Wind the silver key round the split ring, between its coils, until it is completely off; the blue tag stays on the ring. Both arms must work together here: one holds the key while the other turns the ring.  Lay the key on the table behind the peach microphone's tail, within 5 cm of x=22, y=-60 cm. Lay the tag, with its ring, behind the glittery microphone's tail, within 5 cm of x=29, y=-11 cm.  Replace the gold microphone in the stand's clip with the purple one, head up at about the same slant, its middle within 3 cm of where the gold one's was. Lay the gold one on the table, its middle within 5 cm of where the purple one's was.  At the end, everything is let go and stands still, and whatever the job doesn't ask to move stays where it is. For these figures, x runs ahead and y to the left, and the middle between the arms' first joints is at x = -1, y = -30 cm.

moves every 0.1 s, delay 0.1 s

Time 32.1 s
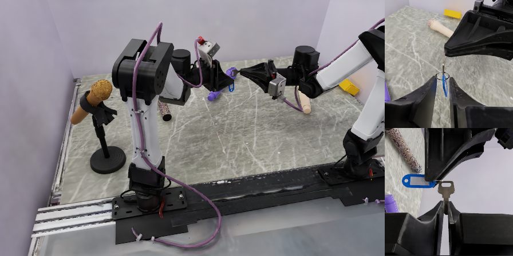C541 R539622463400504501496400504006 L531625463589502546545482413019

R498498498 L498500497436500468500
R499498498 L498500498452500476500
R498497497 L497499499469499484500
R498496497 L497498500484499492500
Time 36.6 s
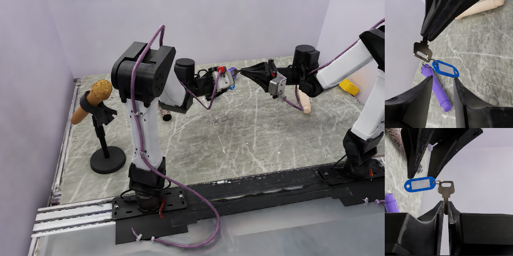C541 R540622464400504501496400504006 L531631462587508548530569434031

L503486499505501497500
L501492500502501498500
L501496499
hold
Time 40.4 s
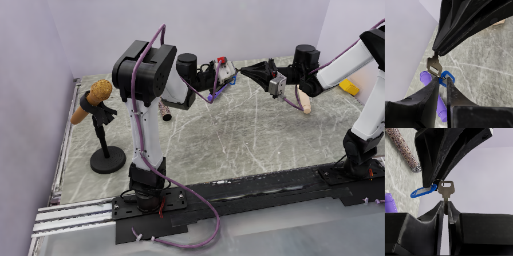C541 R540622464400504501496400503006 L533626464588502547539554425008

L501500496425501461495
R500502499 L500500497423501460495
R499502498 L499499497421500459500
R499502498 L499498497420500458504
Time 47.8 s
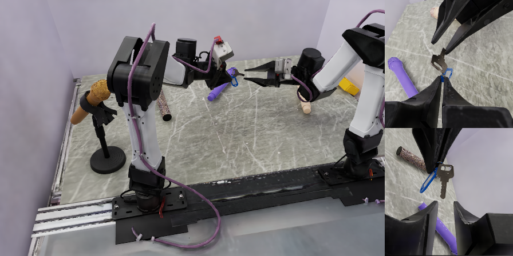C541 R544627469400494503507419558024 L532626463590520539532529410005

R499501493
R499502493
R499502495
R500501498
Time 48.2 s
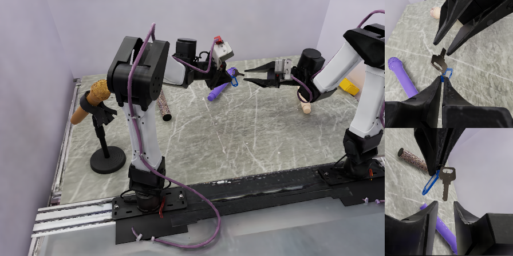C541 R544627468400494503507419559024 L532626463590520539532529410005

hold
hold
hold
hold
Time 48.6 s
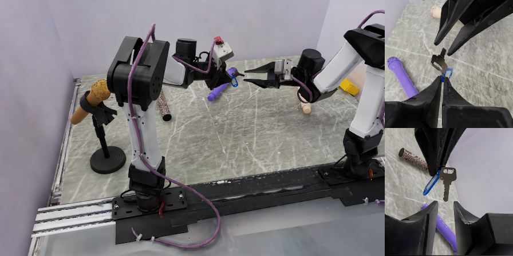C541 R544627467400494503507420559024 L532626463590521539532529410005

hold
R496499499
R493497497
R491496497
R491495498
R492495500
R492494501
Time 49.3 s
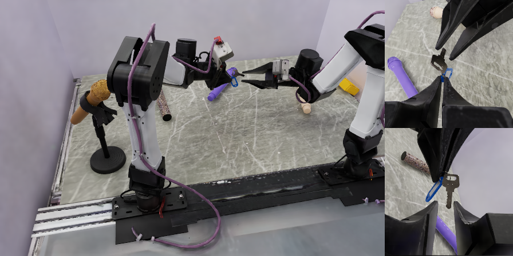C541 R541627466400495502506421560024 L532626463590521539532529410005

R493493502
R495492503503501501500
R496492504504501501500
R497493504504501501500
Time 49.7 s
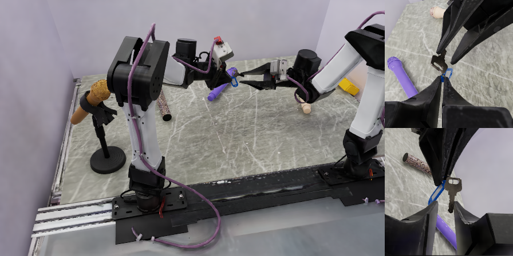C541 R540627465400495503506422562024 L532626463590521539532529410005

R497492504504501501500
R497492504504500501500
R498492504505500501500
R498492503505500501500
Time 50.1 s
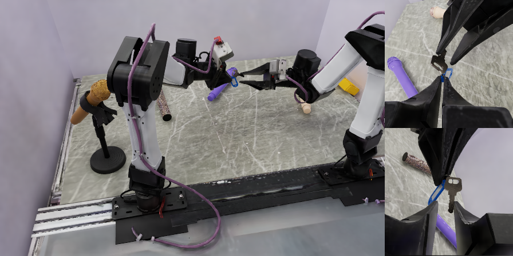C541 R540627465400495504506422562024 L532626463590521539532529410005

R498493503504500501500
R499495502
R499497501
hold
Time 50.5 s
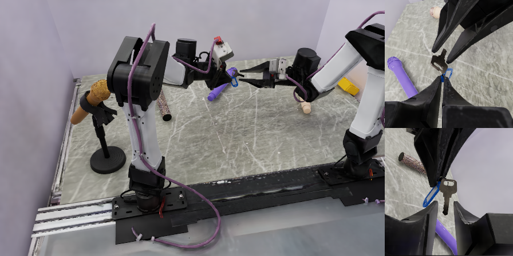C541 R539626466400494504507420559024 L532626463590521539532529410005

hold
hold
R500500500500500500476
R500500500500500500476
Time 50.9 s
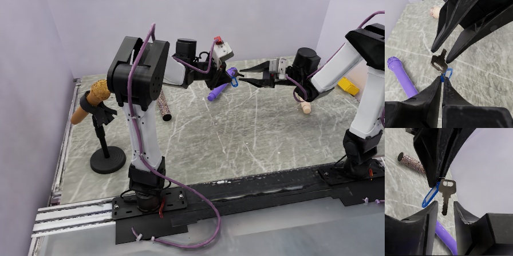C541 R539626466400494504507419559019 L532626463590521539532529410005

R500500500500500500486
R500500499500499500494
R500500499500499500494
R500500499500499500494
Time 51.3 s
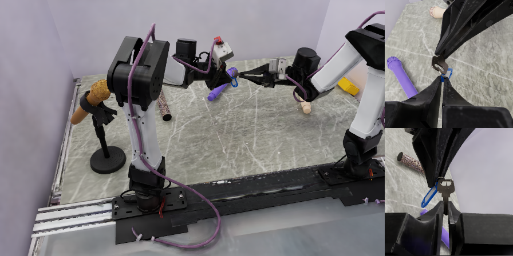C541 R539625466400494504507419559007 L532626463590521539532529410005

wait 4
L500499500500499500514
L500499500500499500509
L500500500500500500506
L500499501
hold
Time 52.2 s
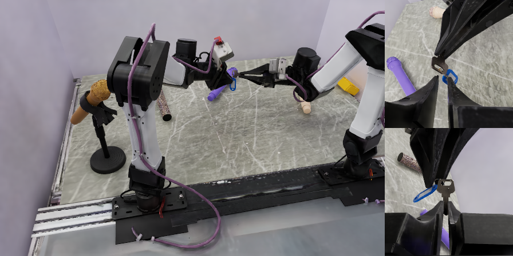C541 R539625466400494503507419559007 L533626463590521539532529410014

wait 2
L496499500
L494499498
L489499496
L487499493
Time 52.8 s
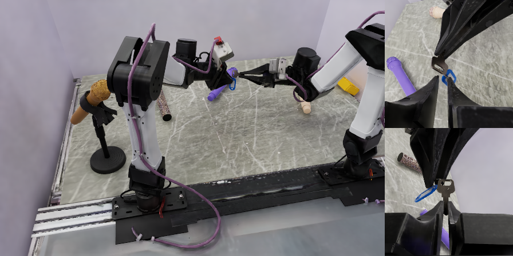C541 R539625466400494503506419559007 L533627463590521539532529410013

L487498493
R500500501506501499494 L487494493505500500500
R500498502513501498494 L489492493509500500500
R500497502519501497494 L490493493516500501500
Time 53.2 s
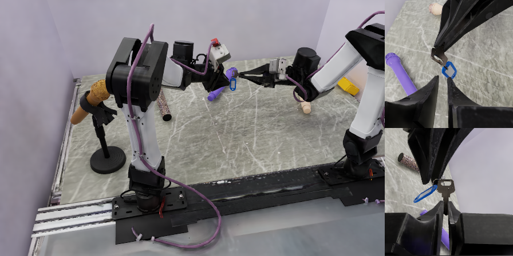C541 R539625466400494503506418557007 L530628462590521539533528410013

R500497501522501496494 L492490496523500501500
R499495500524500495494 L494487498528500502500
R499494499525500495494 L495484500531499502500
R498494499526500495494 L495481502533498502500
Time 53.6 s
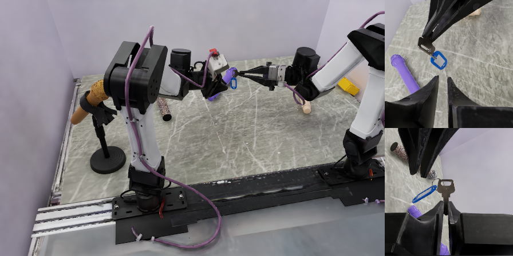C541 R539624466400497503504408540007 L528631459590518541531540414013

R498496498525500495494 L495480503534497501500
R497498497525499494494 L495480503532497501500
R497497497525499494494 L497481503528497501500
R497497497518499496494 L498486504520498501500
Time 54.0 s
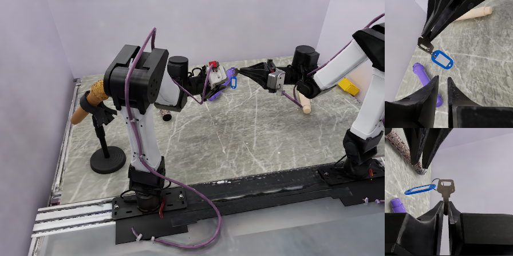C541 R539623466400501503500401516007 L527629458589508545531561427013

R498499497511499497494 L498490504513498501500
R498501497505499498494 L498494504508498501500
R498501497 L498497503505498501500
R498500497 L498500502503498501500
